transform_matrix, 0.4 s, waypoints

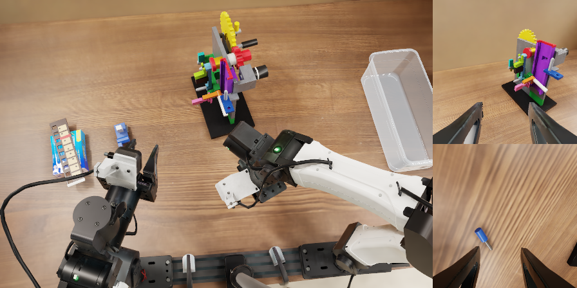R 175 -52 89, 9 12 -99, 90 41 13, 40. L 217 172 246, 93 -33 -14, -33 -94 0, 44. Camera -41 47 891, 37 -2 -93, -8 -100 -1
right matrix: -0.420 0.903 0.091 0.175 0.905 0.409 0.118 -0.052 0.070 0.132 -0.989 0.089; gripper: 0.040
left matrix: 0.130 -0.333 0.934 0.217 -0.042 -0.943 -0.331 0.172 0.991 0.003 -0.137 0.246; gripper: 0.044

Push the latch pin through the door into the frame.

right matrix: -0.644 0.765 0.019 0.162 0.765 0.643 0.030 -0.073 0.011 0.034 -0.999 0.063; gripper: 0.039
left matrix: 0.130 -0.331 0.935 0.216 -0.043 -0.944 -0.328 0.172 0.991 0.002 -0.137 0.247
